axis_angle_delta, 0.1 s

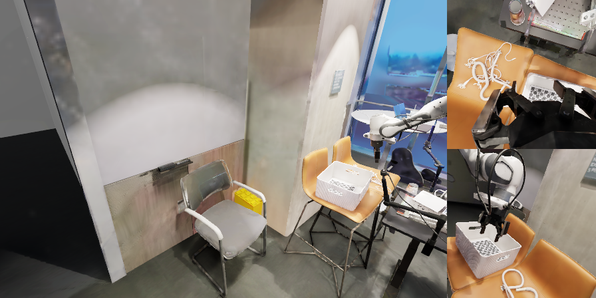R 524 -34 221, -20 -12 -97, -37 93 -4, 82. Camera 144 1766 990, 69 -58 -42, -64 -76 0

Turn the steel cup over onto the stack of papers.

position: -1.0 -3.4 0.0; rotation: 0.06 0.42 -0.91 14.4; gripper: 8.2
